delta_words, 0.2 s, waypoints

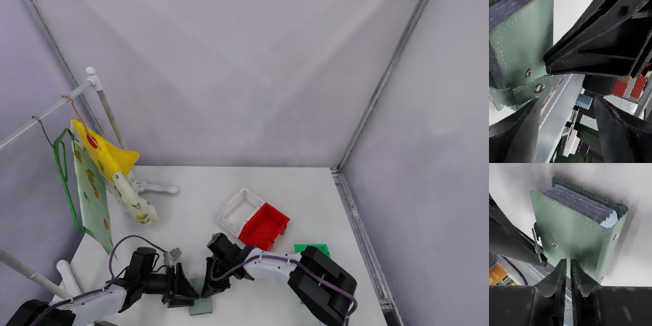R -108 850 206, -62 78 -10, 77 63 8, 4. L -139 823 185, 91 41 7, 40 -91 13, 49. Camera 893, 2 73 68, 100 -3 0

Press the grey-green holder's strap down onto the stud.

R right 4 down 7 away 2 tipaway 1 cw 1 tipright 1 close 1 L right 4 down 6 away 22 tipaway 5 ccw 4 tipleft 2 open 1
